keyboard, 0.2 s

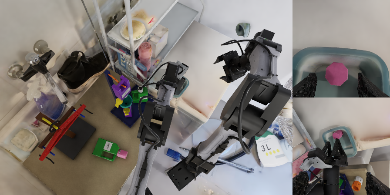R 311 696 421, -28 90 33, 39 42 -82, 65. L 168 904 494, 38 73 57, 83 1 -56, 47. Camera 987, 0 92 39, 100 0 0

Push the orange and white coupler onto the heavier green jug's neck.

L> f1
